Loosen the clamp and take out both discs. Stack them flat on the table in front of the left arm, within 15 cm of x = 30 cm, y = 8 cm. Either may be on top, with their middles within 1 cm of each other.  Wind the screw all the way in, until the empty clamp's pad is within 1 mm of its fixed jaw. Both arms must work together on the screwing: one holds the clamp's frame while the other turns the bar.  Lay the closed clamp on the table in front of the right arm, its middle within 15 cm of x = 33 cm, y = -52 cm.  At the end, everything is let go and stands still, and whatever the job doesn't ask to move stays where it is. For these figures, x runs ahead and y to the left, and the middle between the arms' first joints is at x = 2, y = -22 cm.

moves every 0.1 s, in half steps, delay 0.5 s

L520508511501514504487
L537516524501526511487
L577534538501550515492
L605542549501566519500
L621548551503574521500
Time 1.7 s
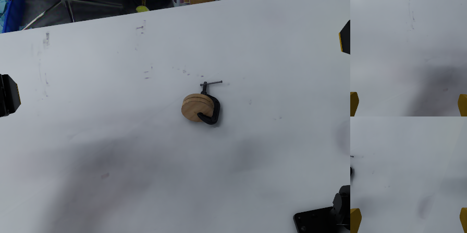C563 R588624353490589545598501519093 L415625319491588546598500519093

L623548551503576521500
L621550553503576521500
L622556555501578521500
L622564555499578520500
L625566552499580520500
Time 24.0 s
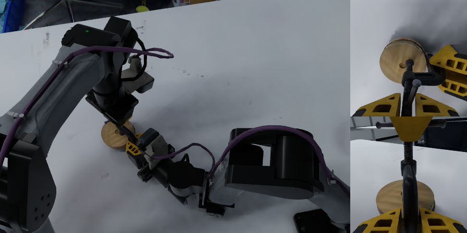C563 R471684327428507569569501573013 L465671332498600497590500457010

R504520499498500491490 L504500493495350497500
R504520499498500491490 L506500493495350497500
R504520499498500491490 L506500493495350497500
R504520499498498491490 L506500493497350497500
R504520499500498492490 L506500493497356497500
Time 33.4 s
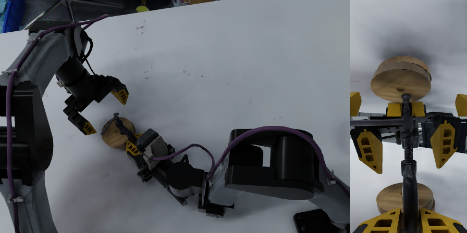C563 R471684327429507570570498572013 L459686340538588473567493574092

R503518495495496495490 L507506481491500496500
R503518495495496495490 L504504484492500498500
R503518497495496495490 L502504490
R503520497495496495490 L502504492
R503518497495496495490 L501502496
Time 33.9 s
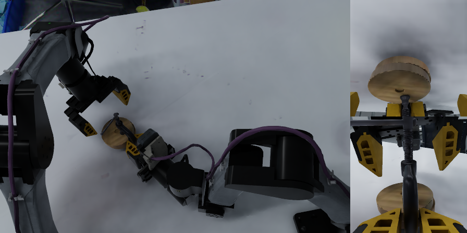C563 R471684327429507570570498572013 L459686339540588473567492574092

R503518497495496495490
R503518497495496495490
R503518497495496495490
R503520497495496495490 L506506501501500494500
R503518497495496495490 L510510502503500488500
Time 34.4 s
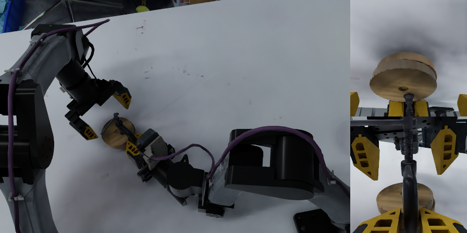C563 R471684327429507570570498572013 L460686337541586470567494574092

R503518497495496495490 L514524493499502485500
R503518495495496495490 L515534491498502485500
R503518495495496495490 L514542493494504490500
R503518497495496495490 L517544496495506495500
R503518497495496495490 L516536500497506497500
R503520497495496495490 L516528502500504500500
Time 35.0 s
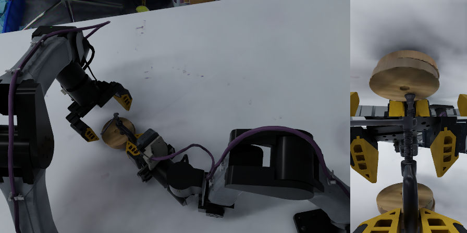C563 R471684327429507570570498572013 L461687335544584467567494574092

R503520497495496495490 L511518505
R503518495495496495490 L509512506
R503518497495496495490 L504508509
R503518497495496495490 L501508511
R503520497495496495490 L503506511
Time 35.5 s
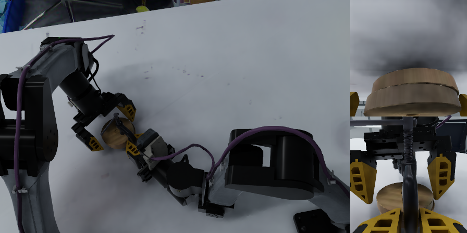C563 R471684327429507570570498572013 L463694332546579459568498573092

R503518497495496495490 L503506511506502500500
R503518497495496495490 L502506509
R503518495495496495490 L502504507
R503518495495496495490 L501502504
R503518497495496495490
R503518497495496495490
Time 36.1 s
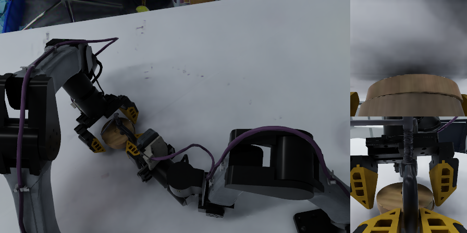C563 R471684327429507570570498572013 L464695332546579460569497573092

R503518497495496495490
R503520497495496495490
R503518495495496495490 L500500500500500500460
R503518497495496495490 L500500500500500500460
R503518497495496495490 L500500500500500500460
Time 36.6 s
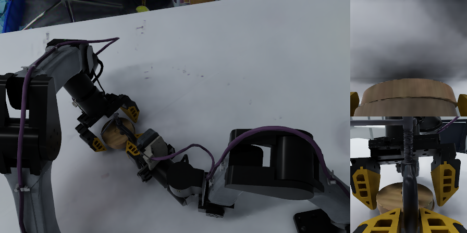C563 R471684327429507570570498572013 L464695332546580461569496572092

R503518497495496495490 L500500500500500500460
R503518495495496495490 L498500500500500500460
R503518497495496495490 L494502507515498516490
R503520497495496495490 L490504514528496530490
R503520497495496495490 L487500511524498527490
R503518497495496495490 L485498509516502520490
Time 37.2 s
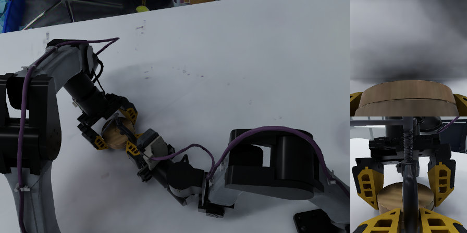C563 R471684327429507570570498572013 L464695333546580461569496572080

R503518495495496495490 L471498518505502512490
R503518497495496495490 L461498525504500509490
R503520497495496495490 L444498544504502509490
R503518497495496495490 L429500554504502509490
R503518495495496495490 L412494532503500513490
R503518497495496495490 L403490503502502517490
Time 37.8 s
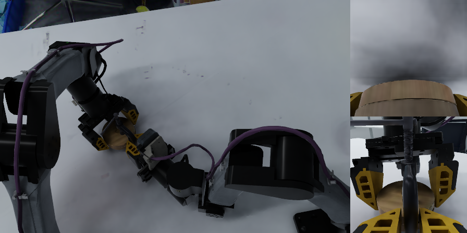C563 R471684327429507570570498572013 L464695332541585466570495572080

R503518497495496495490 L400478465501502519490
R503518497495496495490 L401468442500504518490
R503518497495496495490 L404456431501502519490
R503518495495496495490 L407444442508500518490
R503520495495496495490 L434458465511500513490
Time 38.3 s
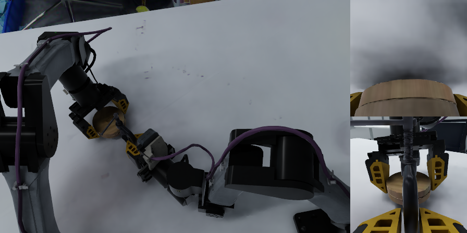C563 R471684327429507570570498572013 L452697340536588469570496571080

R503520497495496495490 L461482484510500509490
R503518497495496495490 L481502493507500506490
R503518495495496495490 L488512499507500506490
R503518495495496495490 L488510499505500505490
R503518497495496495490 L488508499503500505490
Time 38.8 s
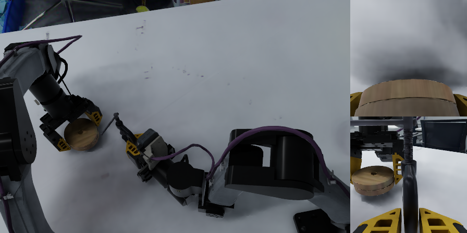C563 R471684327429507570570498572013 L438695330531590468569501572080

R503520497495496495490 L488502499
R503518495495496495490 L488500497
R503518497495496495490 L488500497
R503520495495496495490 L489500495
R503518497495496495490 L489500495
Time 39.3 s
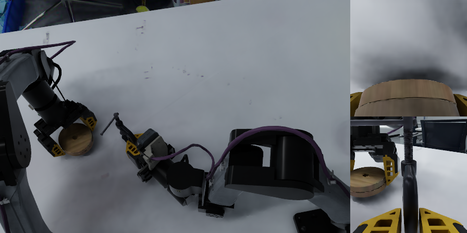C563 R471684327429507570570498572013 L437697329531590469569501572080

R503518497495496495490 L489500495
R503518497495496495490 L490498498
R503520497495496495490 L492496500
R503520495495496495490 L494496500
R503518497495496495490 L496496501
R503518497495496495490 L498494501
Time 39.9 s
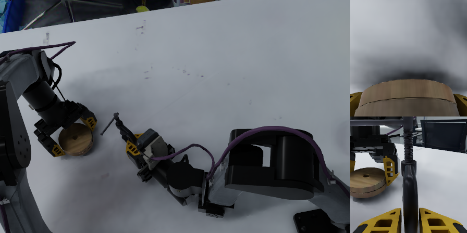C563 R471684327429507570570498572013 L437698329530590469570501572080

R503520497495496495490 L500494502
R503518495495496495490 L500494502
R503518497495496495490 L500494502
R503518497495496495490 L500494502
R503520495495496495490 L500494502
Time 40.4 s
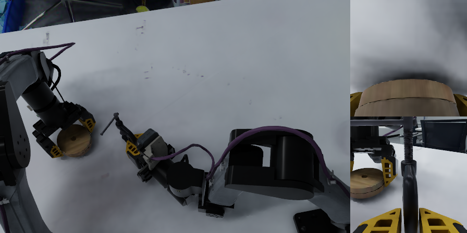C563 R471684327429507570570498572013 L436698329529590469569503572080

R503518495495496495490 L500494502
R503518497495496495490 L500494502
R503518497495496495490 L500494502
R503518495495496495490 L501496502
R503518495495496495490
R503518497495496495490
R503518497495496495490
R503518497495496495490
R503518497495496495490 L502500500500500500514
R503520495495496495490 L500498500500500500514
R503520497495496495490 L500498500500500500513
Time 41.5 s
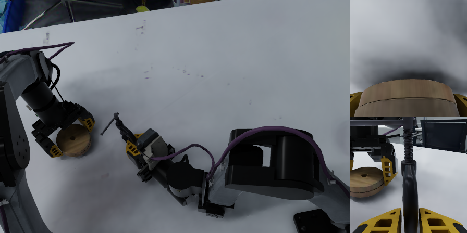C563 R471684327429507570570498572013 L436698329529591469569502572080

R503518497495496495490
R503518497495496495490
R503520495495496495490
R503518497495496495490 L500484500506500501500
R503518497495496495490 L500468500512500503500
R503520495495496495490 L500438498519498505500
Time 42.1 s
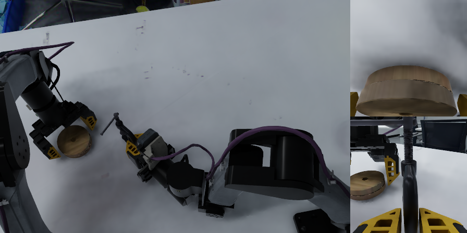C563 R471684327429507570570498572013 L436698329529591470569502572092

R503518497495496495490 L501418494523496506500
R503518497495496495490 L528408495520500511500
R503518497495496495490 L555408495513504515500
R503520497495496495490 L584410502506510518500
R503518495495496495490 L601406515505514520500
R503518495495496495490 L600410535514508520460
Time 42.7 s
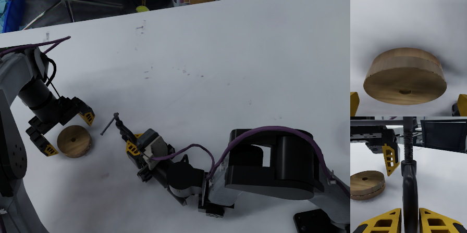C563 R471684327429507570570498572013 L436689330527594480569495572092

R503518497495496495490 L598418545518500521460
R503518497495496495490 L596456553521486515460
R503520497495496495490 L599490559520476511460
R503518495495496495490 L578524526506486508460
R503518497495496495490 L563532505500500506474
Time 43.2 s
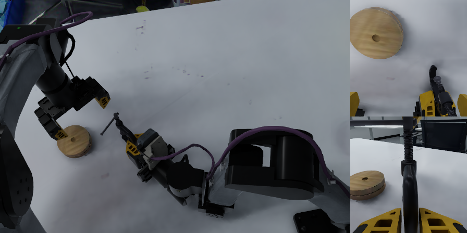C563 R471684327429507570570498572013 L454667335516598493577492563064

R503518497495496495490 L548528487499508506492
R503518495495496495490 L542526473499512506500
R503520495495496495490 L536524472499512506500
R503520495495496495490 L531514477501510502500
R503520495495496495490 L518504494506504501500
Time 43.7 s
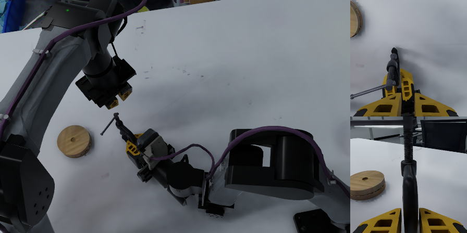C563 R471684327429507570570498572013 L471661337512599501577490563000

R503518497495496495490 L509504504508500502500
R503518497495496495490 L506506510506498501500
R503518495495496495490 L505508512506498501500
R503520495495496495490 L507508512506500501500
R503518497495496495490 L507508512506500501500
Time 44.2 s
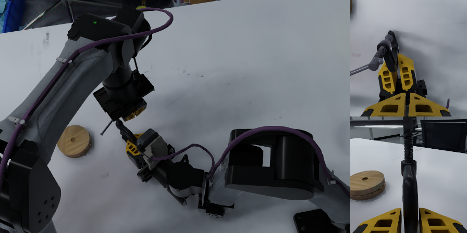C563 R471684327429507570570498572013 L476663330510599496582494557000

R503518497495496495490 L506508510
R503518497495496495490 L504506509
R503518497495496495490 L502504507
R503518497495496495490 L501502504
R503518495495496495490
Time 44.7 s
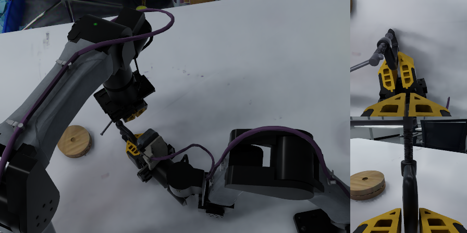C563 R471684327429507570570498572013 L476663331509600497582494557000

R503520495495496495490
R503520497495496495490
R503520495495496495490
R503518495495496495490 L498514491496500501500
R503518497495496495490 L497524487491500504500
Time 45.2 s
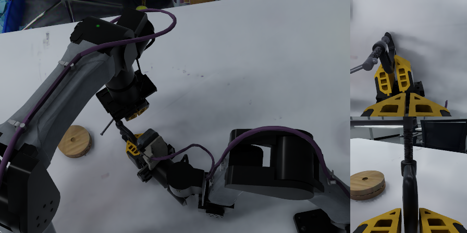C563 R471684327429507570570498572013 L477664332509600499582493557000

R503520495495496495490 L492536475486500507500
R503518497495496495490 L487540468482500506500
R503518495495496495490 L471536458482496508500
R503520497495496495490 L458526453484492506500
R503518497495496495490 L438512466489484503500
R503518497495496495490 L422498481496476501500
R503518495495496495490 L415496518500468500500
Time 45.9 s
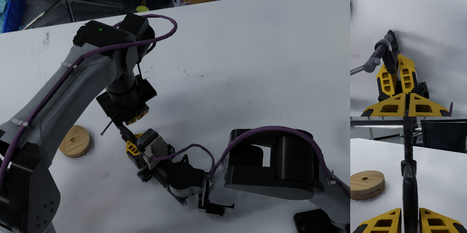C563 R471684327429507570570498572013 L475669327506600492582499557000

R503518495495496495490 L420502540498468500500
R503520495495496495490 L441506564500474500500
R503518495495496495490 L450508585504478501500
R501518494497496495490 L479512600508488502500
R501518494497496495490 L504516600510498502500
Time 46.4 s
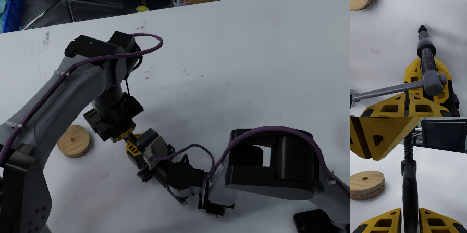C563 R471684328429507570570498572013 L464672323506599486575505566000

R503518495497496495490 L541514584510508500500
R502518492498494493490 L563512569511514499500
R502520492498494491490 L581506530507522498500
R502520492498494491490 L589502497503526495500
R502520492500494492490 L578502462497524497500
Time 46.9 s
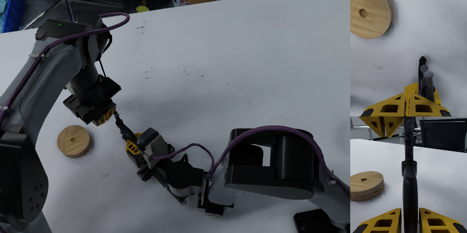C563 R471684328429507571571500571013 L458671337507599490567503574000

R502520492500494492490 L564500442492524498500
R502518492500494492490 L537500416488518497500
R502518492498494491490 L513498398484512498500
R502518492498494493490 L477494404484502498500
R502520492498494493490 L454492419484492498500
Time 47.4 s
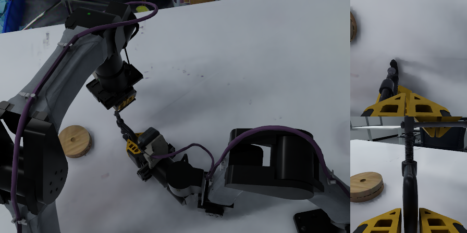C563 R471684328430507571571500570013 L472672341504600496578499563000

R501518494498494493490 L433496444486482499500
R501520494498494493490 L417502469485474501500
R502518492497494495490 L414508506485468501500
R502518492497494495490 L421510530488468499500
R502518492495494495490 L444510550492474498500
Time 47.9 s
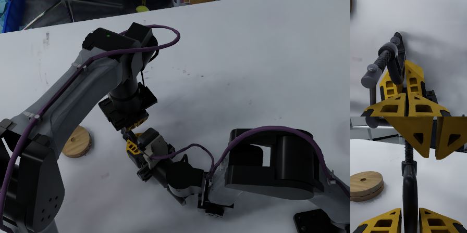C563 R471684328429507571571499571013 L473672325504600491581502558000

R502518492497494495490 L457510576498480500500
R502518492497494495490 L486514591504490501500
R502518492497494495490 L512514594506500501500
R502518492497494495490 L547514576508510500500
R500518492498492493490 L568512560509516498500
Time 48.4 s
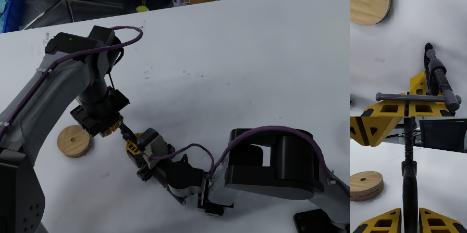C563 R471684328429507571571499571013 L461672327508599488571503571000

R500518490498492493490 L584506517505524497500
R499518489500492494490 L590500487501526496500
R499518489500492494490 L575500455495524497500
R500518492500492494490 L562500433490522498500
R500518492500492492490 L535500410484516496500
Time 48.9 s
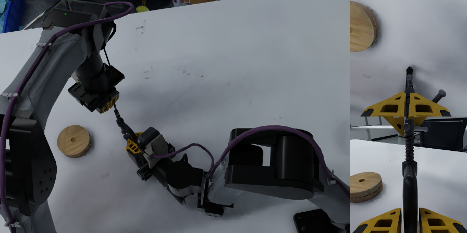C563 R472684329430507571571500570013 L463672342506600494571500570000

R500518490498492493490 L508498395482510498500
R500518490498492493490 L470496406482498498500
R500518490498492493490 L448492419484490498500
R500518490497492495490 L431498444482480498500
R500518490497492495490 L416506473484472500500
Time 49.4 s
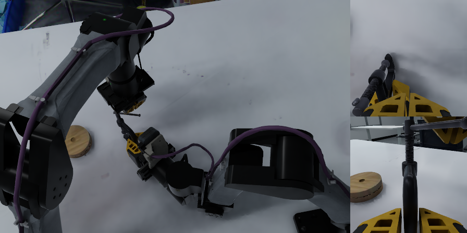C563 R472684328430507571571500570013 L475673336503600495581500559000

R500518492497492495490 L417510510485468501500
R500518492495492495490 L422510530488468499500
R500518492495492495490 L448508551492476498500
R499516489497492497490 L462510577498482500500
R499516489497492497490 L494512589504494501500
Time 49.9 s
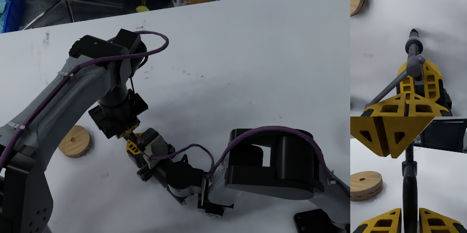C563 R471684328430507571571498570013 L466672325504599490576503565000

R499516489497492495490 L522514588506502500500
R500518490497492495490 L553512569506512500500
R499518489498492493490 L573512553507518498500
R499518489498492493490 L586506509503524497500
R499518489500490494490 L586502476499526496500
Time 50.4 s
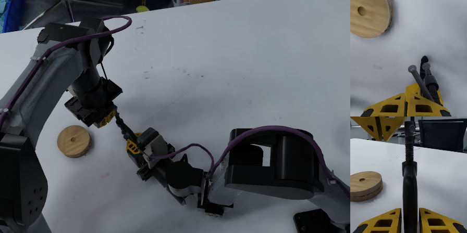C563 R471684328430507571571499570013 L458672334507599490567503574000

R500518490498492493490 L571502446495524497500
R499518489498490493490 L558500426490522498500
R499518489500490494490 L526500403484516498500
R499518489498490493490 L499496397480508499500
R497518489498490493490 L461496410482496500500
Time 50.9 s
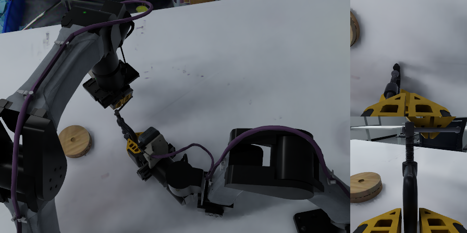C563 R472684329430507572572500570013 L469672342504600495576500566000

R497516489498490493490 L439492421484488500500
R499518489497492495490 L426500449482478500500
R499518489497492495490 L414504481484470500500
R499518489497492495490 L420508517486466499500
R500518490497492495490 L425510535488468499500
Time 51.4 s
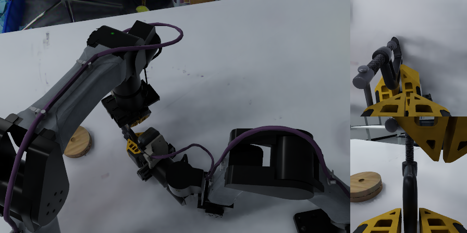C563 R472684328430507571571499570013 L474673327503600492582502557000

R500518490497492495490 L454510554492478498500
R500518490497492495490 L473512578499484498500
R500518492497492495490 L508512584502496499500
R498518491497492495490 L534512580505504497500
R499518489497492495490 L558508558505514497500
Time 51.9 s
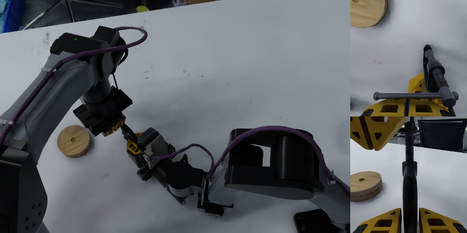C563 R472684328430507571571499570013 L460672328506599489570504571000

R499518487498490493490 L577510540505520497500
R499518489498490493490 L587506499501524496500
R499518489498490493490 L586502470497526495500
R497516489498490493490 L568502443492524498500
R497518489498490493490 L552502422488522497500
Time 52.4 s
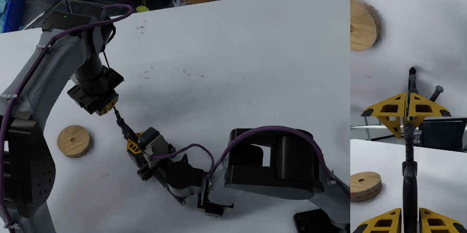C563 R472684328431507572572500570013 L462673342506600493570501572000

R497518489498490493490 L518500401484514498500
R497518487498490493490 L488496398482506500500
R499518487498490493490 L465494417484496500500
R499518489498490493490 L457492434484490498500
R499518489497492495490 L455496448484488498500
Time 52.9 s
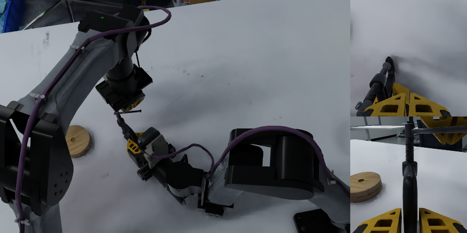C563 R472684328431507572572500570013 L475673338503600495580500560000

R499518489497492495490 L454498462486486499500
R499518489497492495490 L468496471488490499500
R498518491495492495490 L482496475488494499500
R500518492495492495490 L491494479490496498500
R498518491497492495490 L493494480490496498500
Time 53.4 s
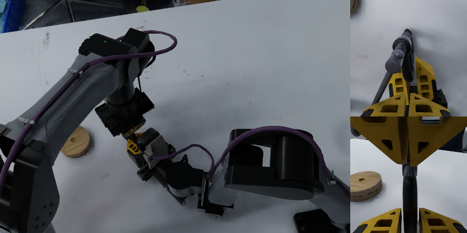C563 R472684328430507571571499570013 L471673324503599490581504559000

R499518489497492495490 L493494480490496498500
R499518489495492495490 L493494480490496498500
R499518489495492495490 L493494480490498498500
R500518492497492495490 L496494484494498499500
R500518492497492495490 L498496491
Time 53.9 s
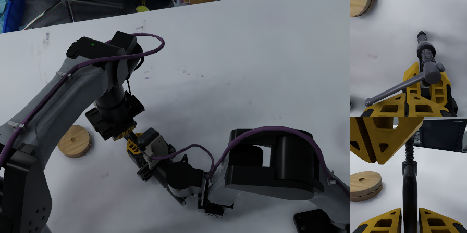C563 R472684328430507571571499570013 L469673324503599489579504561000

R499518489495492495490 L498498493
R499518489495492495490 L500500498
R499518489495492495490
R500518492497492495490
R500518492497492495490
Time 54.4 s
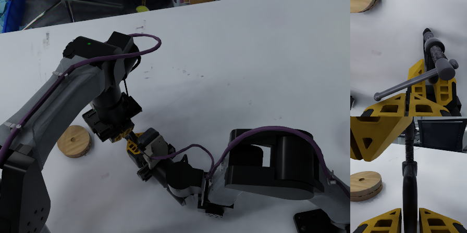C563 R472684328430507571571499570013 L467672321503599486578506562000

R498518491495492495490
R499518489495492495490
R499518489497492495490
R499518489497492495490
R498518491495492495490
R500518492495492495490
R498518491495492495490 L486502507500494500500
R499518489497492495490 L470504511500488500500
R499518489497492495490 L451510533498480500500
R499518489495492495490 L438514551498474501500
R500518492495492495490 L449514574502476500500
R500518492495492495490 L463516590504482501500
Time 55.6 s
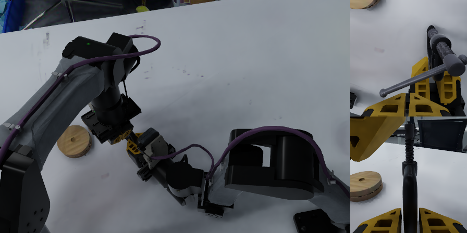C563 R472684328430507571571499570013 L467672321504599485578507563000

R499518489497492495490 L498516592506494501500
R499518489497492495490 L524514593508504500500
R499518489495492495490 L551514578510512500500
R500518492495492495490 L567514564508518500500
R500518492495492495490 L583508523506524501500
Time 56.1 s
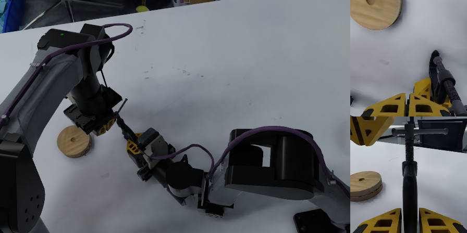C563 R472684328430507571571499570013 L457673331507599487567505574000

R499518489497492495490 L585502496504526501500
R499518489497490495490 L573502464500526502500
R499518489497492495490 L565500446498526501500
R499518489497492495490 L539500419491520502500
R499518489497492495490 L515500405487516503500
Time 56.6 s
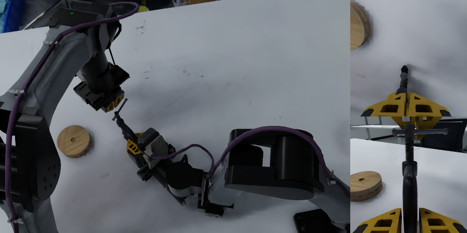C563 R472684328430507571572499570013 L465673342508599492571500570000

R498518491497492495490 L476500414487504503500
R500518492497492495490 L454498427489494503500
R498518491495492495490 L434504449487484503500
R498518491495492497490 L419510476486476505500
R500518492495492497490 L418514517491470504500
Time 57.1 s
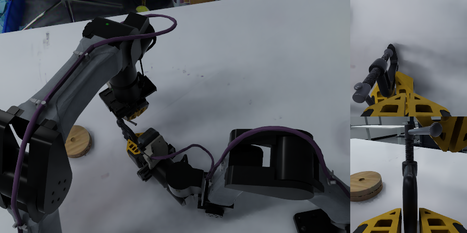C563 R472684328430507571571498570013 L475673330504599490581502558000

R498518491495492497490 L422518538491470504500
R500518492495492497490 L446516561497478503500
R500518492495492497490 L466518580499484504500
R500518492495492497490 L497520594505496503500
R498518491495492497490 L523518596510504502500
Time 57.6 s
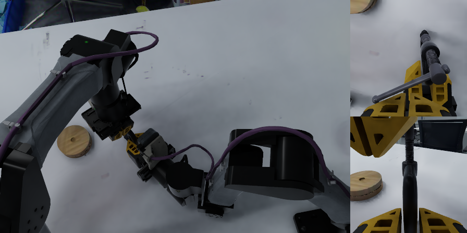C563 R472684328430507571571498570013 L463673325507599487573504569000

R498518491495492497490 L551518578510514502500
R499518489495492495490 L569516564510518502500
R499518489497490495490 L583512523508526502500
R499518489498490493490 L589506489504528501500
R497518489498490493490 L576508459500528502500
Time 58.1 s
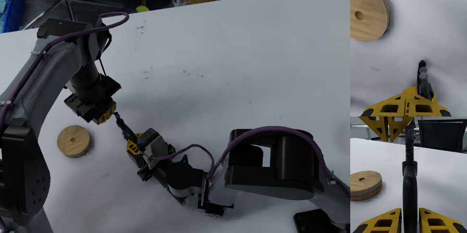C563 R472684328430507571572499570013 L459673338509599489567503574000

R497518489498490493490 L561506443497526503500
R497518489498490493490 L534504420489518501500
R497518489498490493490 L506502409487512503500
R499518489498490493490 L469500418487500503500
R499518489498490493490 L445496431489492503500
